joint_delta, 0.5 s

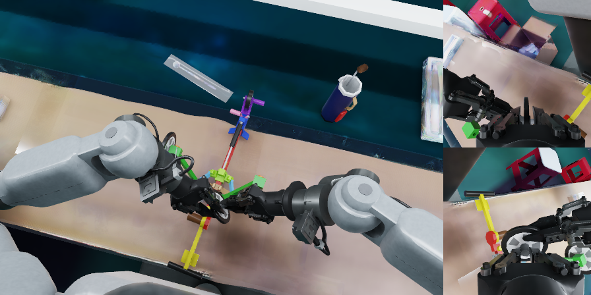R joints 21 20 -76 128 -2 20 -37, 262 -6 204, -9 73 -68, 36 66 66, 17. L joints 26 -40 18 -131 6 4 78, 238 7 215, -16 -59 -79, -54 72 -43, 22. Camera 136 -28 1060, 28 7 -96, 24 -97 0

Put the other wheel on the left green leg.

R500500500500500500500489 L435565487494404488499501
